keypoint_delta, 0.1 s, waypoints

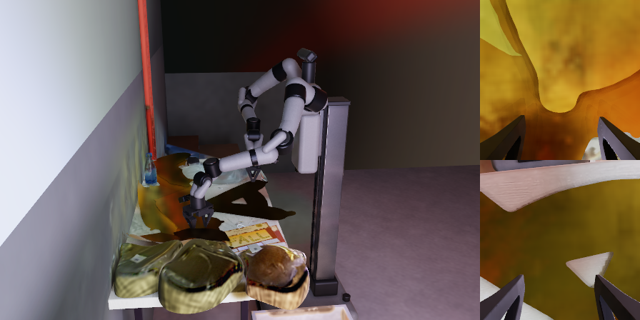R 59 734 1785, -1 100 1, 1 1 -100, 54. L -158 803 1448, 2 100 0, 77 -2 64, 55. Camera 840, 0 34 94, 100 0 0

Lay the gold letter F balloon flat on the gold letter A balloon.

R500499499500500505499501496 L499505503501500501494498495
